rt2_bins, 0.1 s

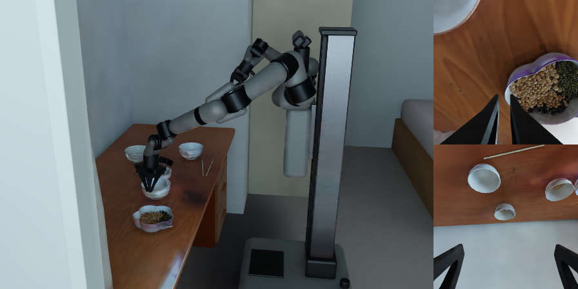R 272 -240 370, 55 7 -83, -1 100 8, 89. L 523 268 97, 7 12 -99, -90 44 -1, 11. Camera 70 1790 845, 12 -93 -34, -99 -13 0

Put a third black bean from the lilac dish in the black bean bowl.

0 128 128 128 128 128 128 2 127 145 127 128 128 135 223
